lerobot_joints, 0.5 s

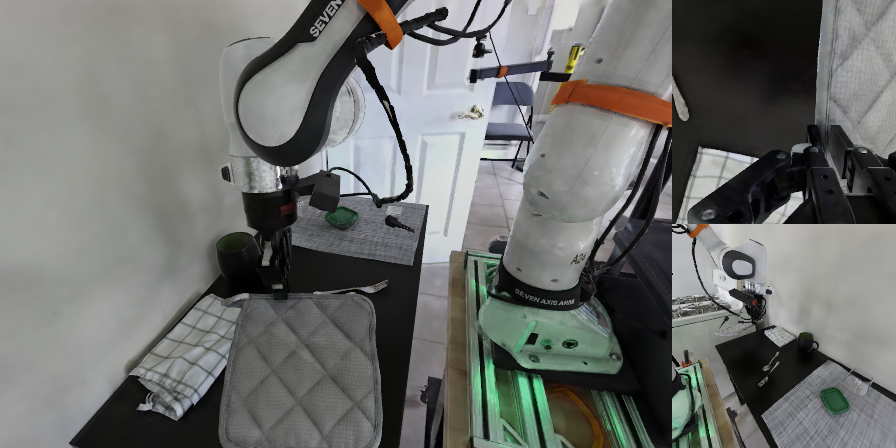R joints -19 -12 38 -149 28 137 -18, 391 167 193, -6 18 -98, -27 94 19, 10. Camera 176 502 556, 28 -80 -54, -95 -30 -4
{"j1.pos": -18.6, "j2.pos": -11.8, "j3.pos": 37.9, "j4.pos": -148.9, "j5.pos": 27.8, "j6.pos": 136.8, "j7.pos": -18.3, "grip.pos": 12}

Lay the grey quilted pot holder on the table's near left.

{"j1.pos": -19.5, "j2.pos": 2.6, "j3.pos": 37.8, "j4.pos": -149.6, "j5.pos": 23.0, "j6.pos": 151.3, "j7.pos": -16.6, "grip.pos": 0}
